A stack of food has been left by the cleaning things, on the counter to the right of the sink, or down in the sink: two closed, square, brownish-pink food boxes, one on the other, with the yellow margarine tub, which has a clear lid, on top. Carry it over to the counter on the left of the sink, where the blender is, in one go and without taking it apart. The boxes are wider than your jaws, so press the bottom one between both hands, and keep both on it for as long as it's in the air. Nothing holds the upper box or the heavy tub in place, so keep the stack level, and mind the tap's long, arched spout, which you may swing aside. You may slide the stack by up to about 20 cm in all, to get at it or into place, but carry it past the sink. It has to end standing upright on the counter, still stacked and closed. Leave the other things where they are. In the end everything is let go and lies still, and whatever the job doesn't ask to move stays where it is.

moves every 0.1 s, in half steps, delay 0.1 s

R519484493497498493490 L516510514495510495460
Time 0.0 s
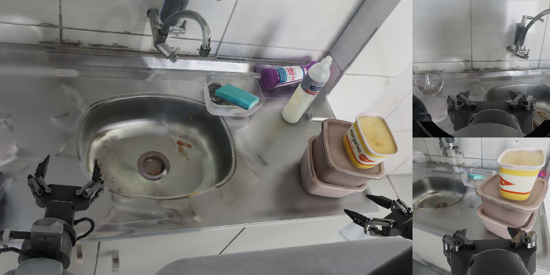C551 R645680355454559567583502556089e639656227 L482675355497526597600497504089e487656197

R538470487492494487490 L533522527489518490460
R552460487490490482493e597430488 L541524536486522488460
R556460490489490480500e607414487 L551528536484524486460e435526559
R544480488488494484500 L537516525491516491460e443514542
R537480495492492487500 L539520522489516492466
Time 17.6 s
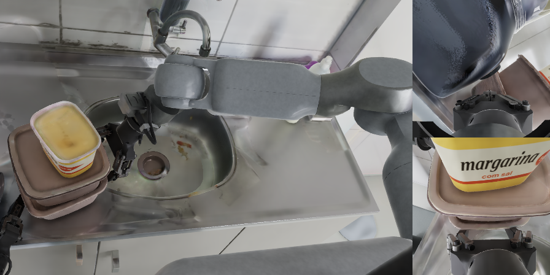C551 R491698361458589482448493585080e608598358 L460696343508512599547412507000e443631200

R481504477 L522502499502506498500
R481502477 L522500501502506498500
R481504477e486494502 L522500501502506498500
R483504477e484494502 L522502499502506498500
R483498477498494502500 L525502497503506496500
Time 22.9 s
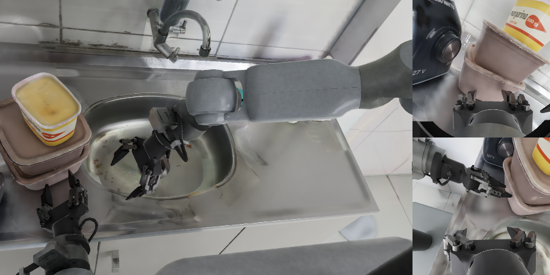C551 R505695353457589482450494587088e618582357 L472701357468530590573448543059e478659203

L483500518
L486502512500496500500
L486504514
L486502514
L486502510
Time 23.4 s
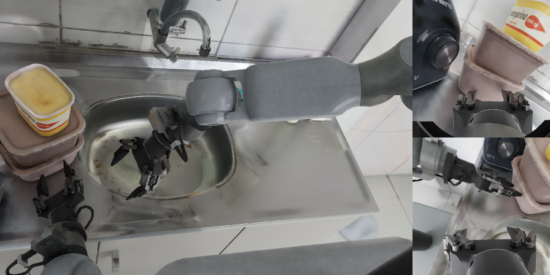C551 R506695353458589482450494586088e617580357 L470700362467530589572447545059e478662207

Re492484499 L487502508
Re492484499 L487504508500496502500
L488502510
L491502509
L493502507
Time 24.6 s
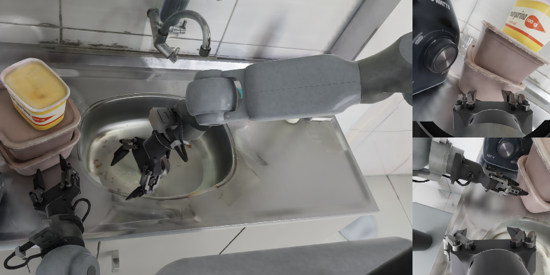C551 R506695353458589482450494586088e616578357 L467700364465530589572448546059e478663209

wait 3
L512498486
L525494469
L536486459
L538482463
L533480470
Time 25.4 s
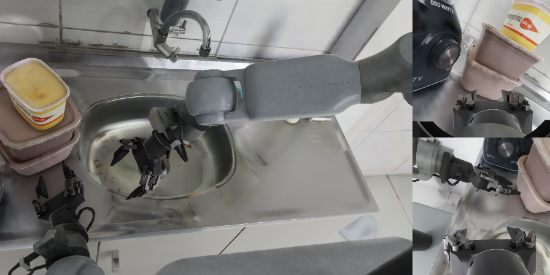C551 R506695353458589482450494586088e616578357 L471698358464530589572448546059e480660205

L523484481
L523470481500500498530
L525452477500500498530
L522464485500502498520e490486484
L511486495500502498505e488494496
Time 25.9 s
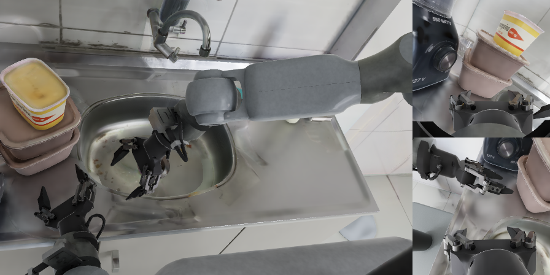C551 R506695353458589482450494586088e616578357 L476691353464530588571448547088e481658200

L504498499
L504498499
L504496499
L504498499
L504500499
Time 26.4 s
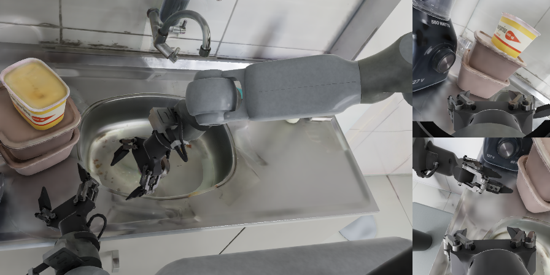C551 R506695353458589482450494586088e616578357 L476691353465530589571447546088e480657200

hold
hold
hold
hold
hold
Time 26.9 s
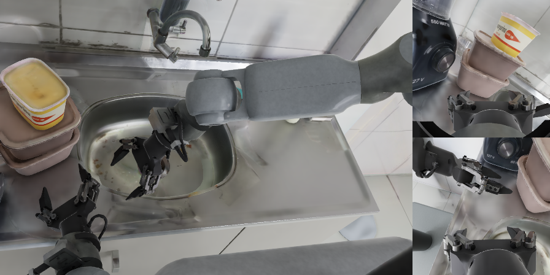C551 R506695353458589482450494586088e616578357 L476691353465530589571447546088e480657200

hold
hold
hold
hold
hold
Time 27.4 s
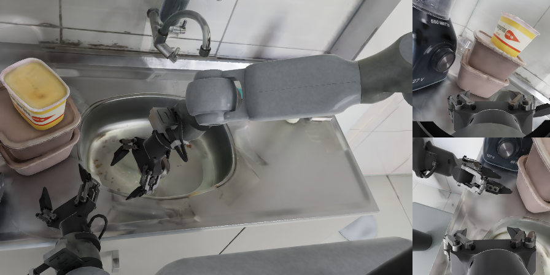C551 R506695353458589482450494586088e616578357 L477691353465530589571447546088e480657200

hold
hold
hold
hold
hold
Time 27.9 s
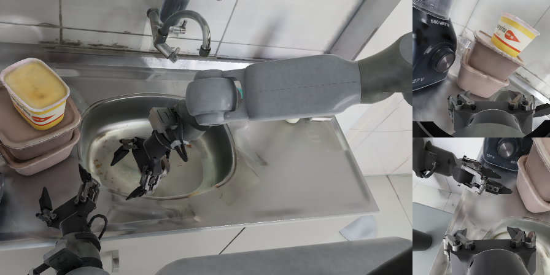C551 R506695353458589482450494586088e616578357 L477691353465530589571447546088e480657200

done
